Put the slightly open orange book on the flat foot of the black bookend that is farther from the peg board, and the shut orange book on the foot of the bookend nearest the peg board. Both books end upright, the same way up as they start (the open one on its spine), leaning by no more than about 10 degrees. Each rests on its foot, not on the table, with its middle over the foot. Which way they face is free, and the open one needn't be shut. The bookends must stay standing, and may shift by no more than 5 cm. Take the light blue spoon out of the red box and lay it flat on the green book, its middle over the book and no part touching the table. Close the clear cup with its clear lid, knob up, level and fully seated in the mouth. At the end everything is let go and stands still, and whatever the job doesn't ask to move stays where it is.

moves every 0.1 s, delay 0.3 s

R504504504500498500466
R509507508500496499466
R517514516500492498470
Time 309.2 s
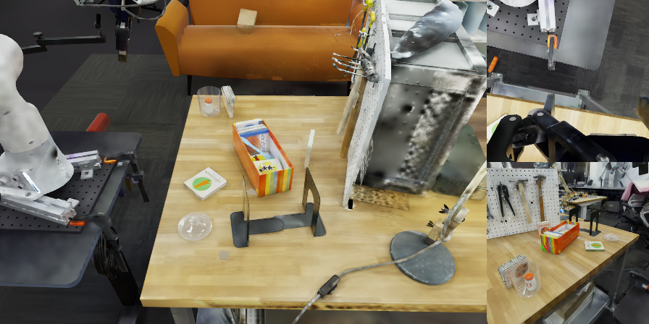C542 R420596462471595508482486597087e329509412

R525519522500489497480
R531523527499485496490
R536524530499482495500
R534521527499483496500
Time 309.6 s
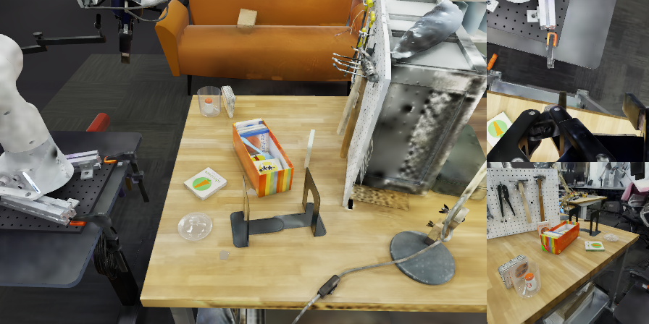C542 R421598464472596508479486597058e332508413

R536521527499482495500
R537521528499480495500
R534518525500482495500
R535519527500480495500
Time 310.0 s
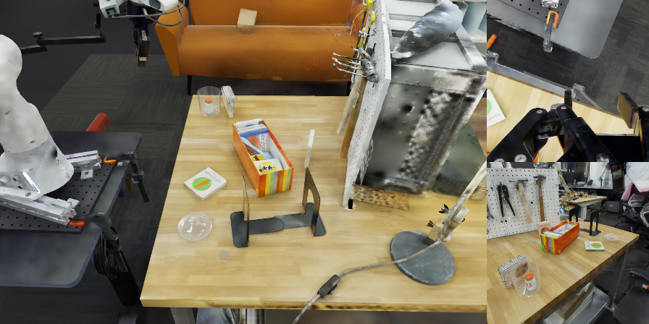C542 R429606472475597504462487592053e343505417

R537520528501478494500
R532516523500481494500
R532518525501480494500
R534520527501478494500
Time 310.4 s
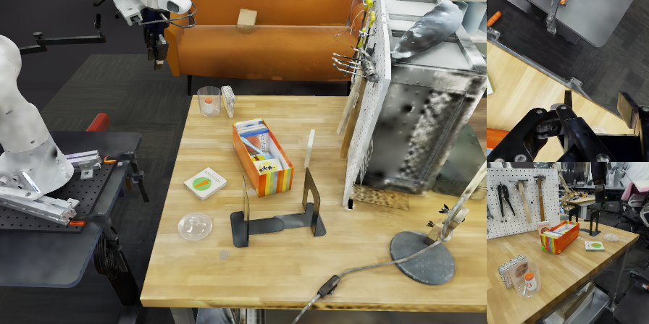C542 R436611478479598501448488584053e353503420

R529515522501482495500
R531517525502481495500
R534519527503478494500
R529514522502482495500
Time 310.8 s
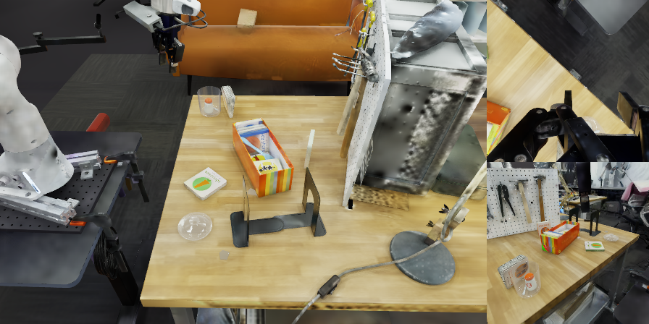C542 R444618486484599498430490571053e363504424

R530517524502481495500
R533519527503479495500
R528514523503482495500
R530517525503481495500
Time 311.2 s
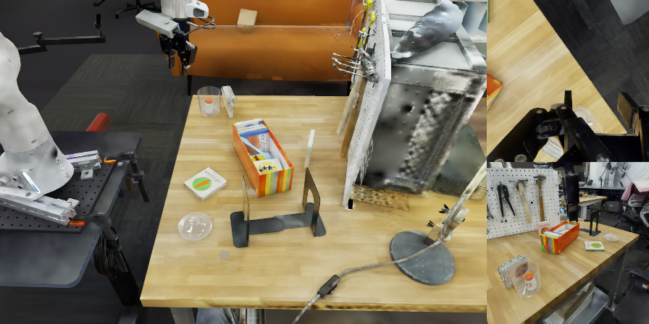C542 R451623491488599498419491558053e371505428

R533519528504478495500
R528514523503482495500
R531517526504481496500
R534519528504479496500
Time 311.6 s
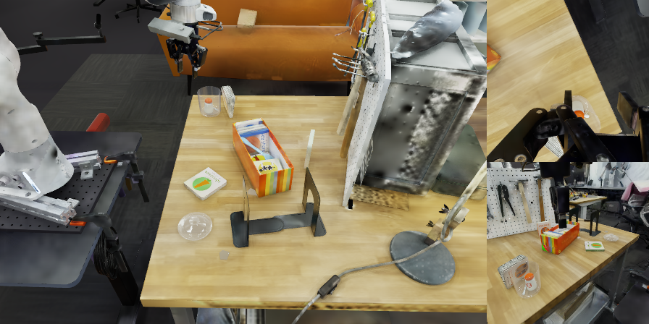C542 R457628498492600500409493541053e379507431

R530515525504482496500
R532518528504482496500
R534520530505480496500
R531517527504482496500
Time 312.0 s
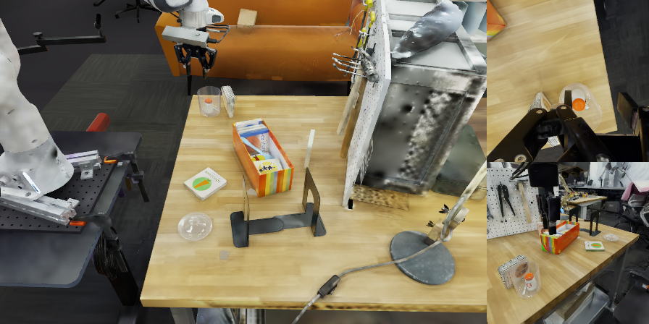C542 R463633503494600502404494526053e386510434

R534520529505482497500
R536521531505481497500
R536520530505482497500
R536520530505483497500
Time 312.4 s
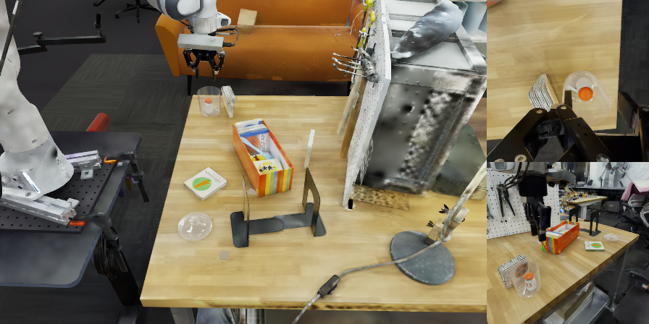C542 R469639509496600505400495509053e394514437

R534519527505485497500
R532516525505487497500
R528512521504489498500
R524509518503491498500
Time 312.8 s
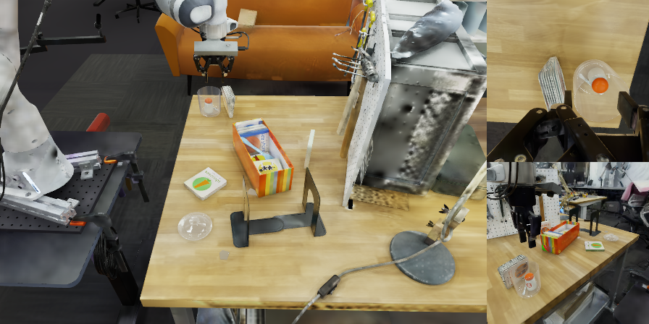C542 R476645517496600508400497492053e403520440

R522506516503493498500
R519505513502494498500
R517504511502495498500
R515503510502495498500
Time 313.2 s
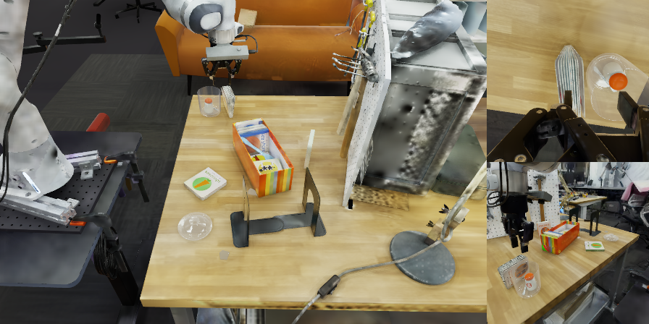C542 R482650522496599511402498482053e409526443

R513502508502496499500
R513501508501496499500
R513502508501496499500
R512501506501497499500
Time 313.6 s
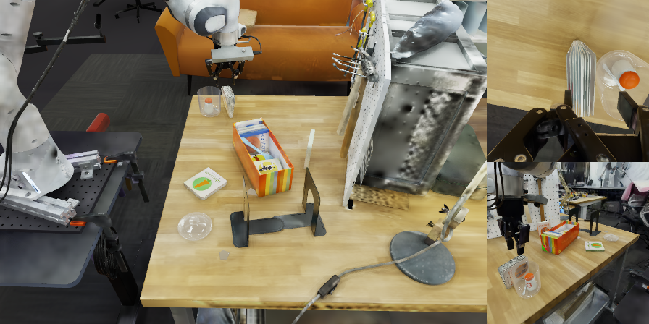C542 R484651524496599512402498479053e412529444

R509500505
R508498503
R507497502
R506496502
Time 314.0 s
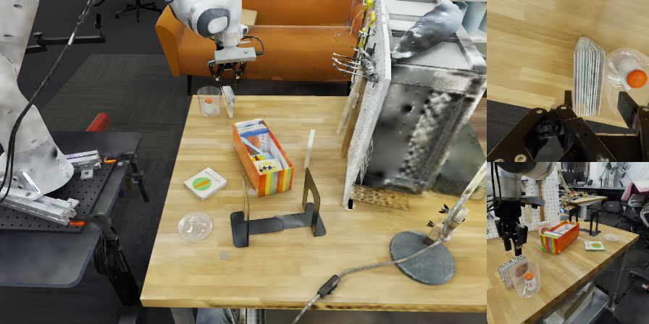C542 R486653526496599513403499477053e413531444

R506497501
R505497501
R503499500
hold
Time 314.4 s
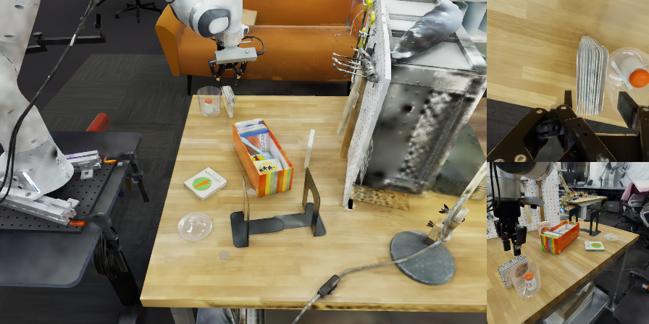C542 R487652526496599514403499476053e414531444

hold
hold
hold
hold
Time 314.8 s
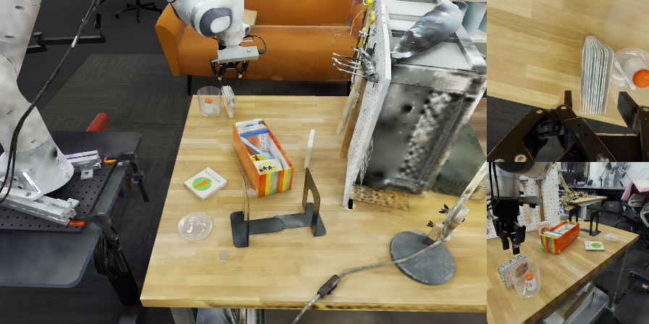C542 R488652526496599514403500475053e415532444

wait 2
R499500488
R497501477500499500500
R497514476
R495524478
R494528485500499499500
R495529493
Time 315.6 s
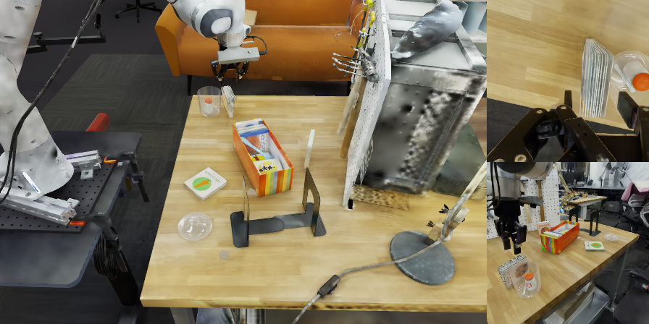C542 R488653524496599513403499475053e415532444

R497526498501499497500
R499522499501500497500
R501518499501500497500
R502515499501500497500
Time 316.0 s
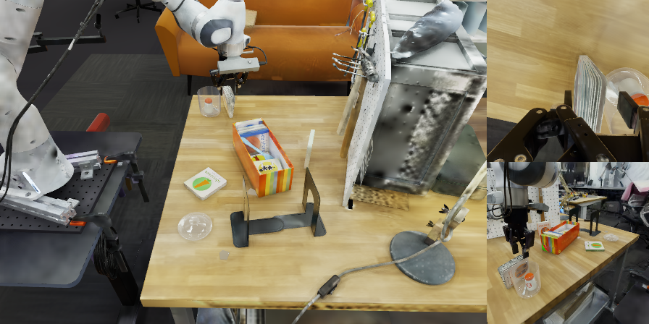C542 R487661520493599512404497473053e417534442

R502511498501500497500
R503511498501500497500
R503511498501500497500
R503512499501501497500
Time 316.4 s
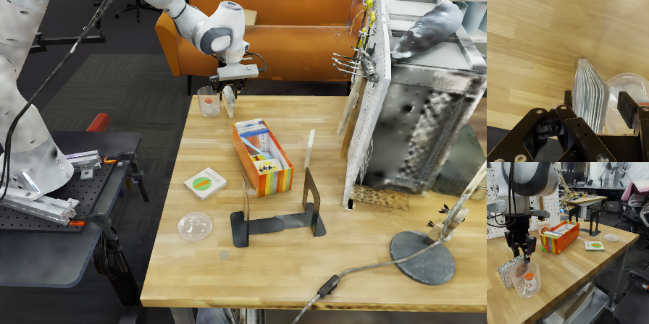C542 R486665520493599512404497473053e419536443

R504510499501501496500
R504507499501501496500
R504505499500501496500
R503503499500501497500
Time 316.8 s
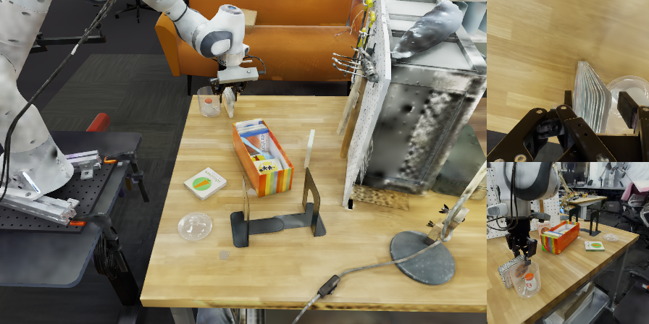C542 R486667520493599513404497473053e420537443

R503502499500501497500
R503502499500501497500
R502502499
R499502499
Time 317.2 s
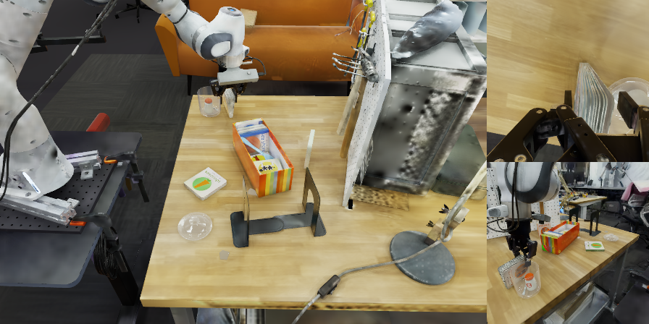C542 R486668520494599513404497473053e420537443

R498501498
R498500498
R499498498
R499497499
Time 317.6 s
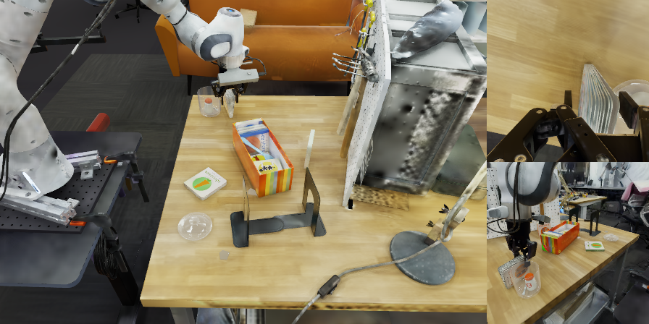C542 R487669520496599513404500473053e420538444

R499497499
R499497499
R499497499
R499497499
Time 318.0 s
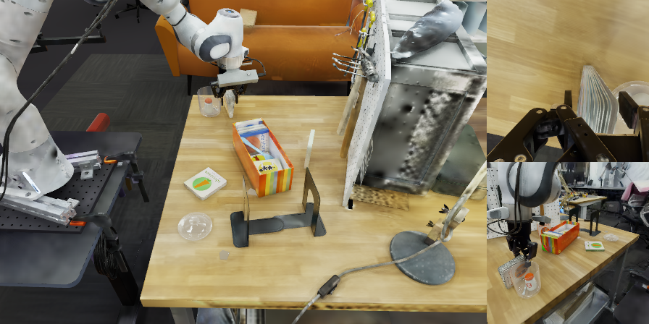C542 R487669520496599513404500473053e420538444

R499497499
R498498499
R498499499
hold
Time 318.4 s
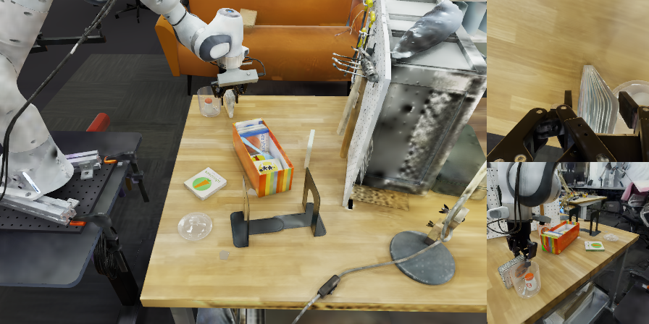C542 R487669520496599513404500474053e419537444

hold
hold
hold
hold
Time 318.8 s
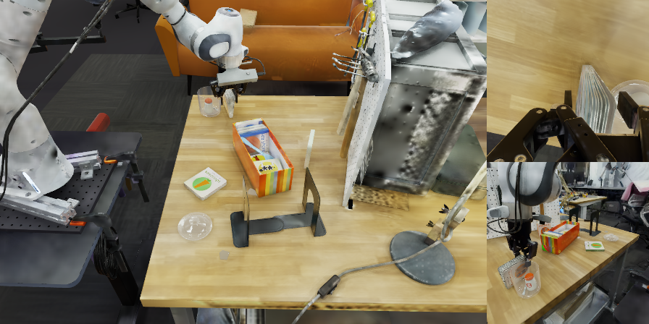C542 R487669520496599513404500474053e419537444

R500500500500500500460
R500500500500500500460
R500500500500500500460
R500500500500500500460
R500500500500500500471
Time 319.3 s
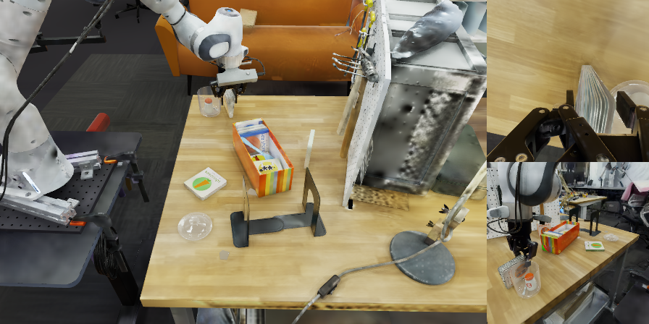C542 R487669519496599513404500474044e419537444

R500500501500500500480
R500500501500500500486
R500500501500500500486
R500500501500500500486
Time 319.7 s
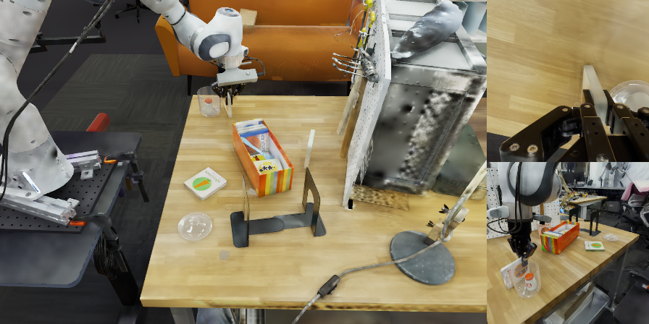C542 R487669519496599513404500474014e419537444

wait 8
R499494499
R497488498
R497476498
R496466498
R495462497
R494463496
